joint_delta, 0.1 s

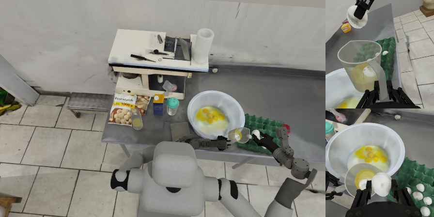R joints -52 47 82 -114 40 48 66, 313 -464 345, 79 34 -52, 39 -92 0, 38. L joints -33 -4 67 -98 -7 36 -16, 291 -340 233, 21 -94 -27, -94 -11 -33, 15. Camera -94 43 1288, 48 3 -88, 9 -100 1

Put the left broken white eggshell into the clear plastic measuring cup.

R470451500423551489453498 L500500500500500500500485
